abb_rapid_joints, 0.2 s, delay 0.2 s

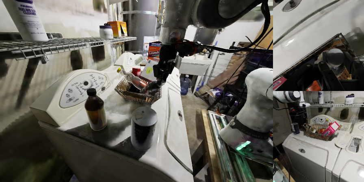R joints 20 -19 -6 -135 -5 118 42, 442 100 164, 3 -2 -100, 41 91 -1, 30. Camera 380 529 356, 35 -78 -52, -90 -43 5
MoveAbsJ [20.4,-18.5,-6.4,-135.2,-4.6,118.2,41.7], vmax, fine, tool0;
g_MoveTo 30.4;

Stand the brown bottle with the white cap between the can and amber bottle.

MoveAbsJ [18.7,2.9,-14.7,-101.4,11.7,87.8,32.8], vmax, fine, tool0;
g_MoveTo 0.3;
